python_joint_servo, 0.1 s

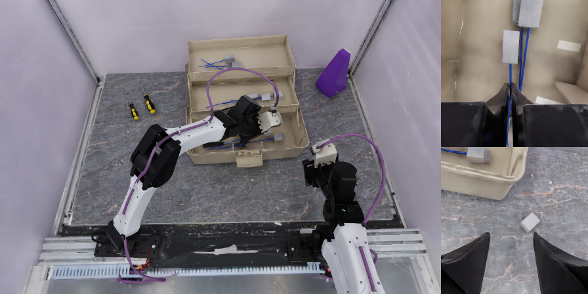R joints -2 29 14 -10 -8 -16, 248 -296 117, 90 12 -42, 22 -96 20, 53. L joints -45 129 101 -18 11 29, 396 -115 66, 34 -61 -71, -94 -27 -21, 1. Camera -166 -18 943, 50 3 -86, 2 -100 -2
right.servo_j([-0.033, 0.504, 0.250, -0.178, -0.142, -0.287])
right.gripper.move(0.053)
left.servo_j([-0.790, 2.260, 1.758, -0.311, 0.187, 0.511])
left.gripper.move(0.001)

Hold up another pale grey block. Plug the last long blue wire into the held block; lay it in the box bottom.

right.servo_j([-0.071, 0.539, 0.234, -0.090, -0.096, -0.181])
left.servo_j([-0.783, 2.274, 1.734, -0.272, 0.197, 0.536])
left.gripper.move(0.000)
